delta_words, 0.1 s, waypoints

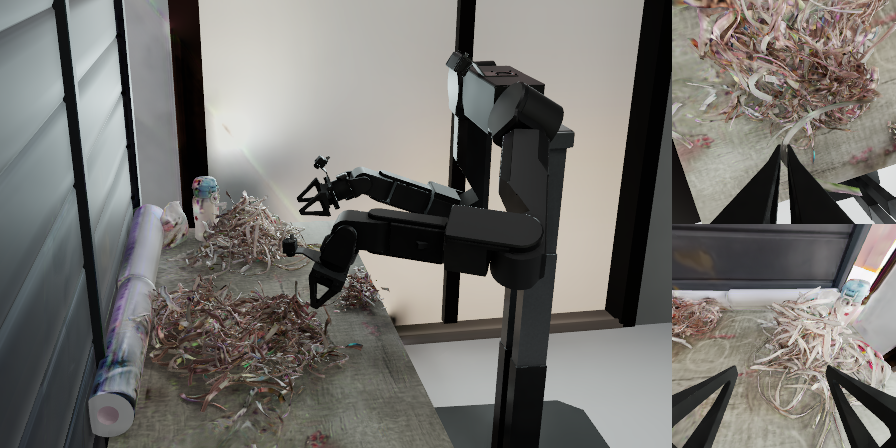R -88 680 2013, -92 37 -9, -11 -1 99, 99. L -39 683 1425, -37 93 8, 16 -2 99, 7. Camera 848, 0 34 94, 100 0 0

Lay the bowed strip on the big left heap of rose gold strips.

L left 32 up 9 away 1 tipnear 1 cw 2 close 7
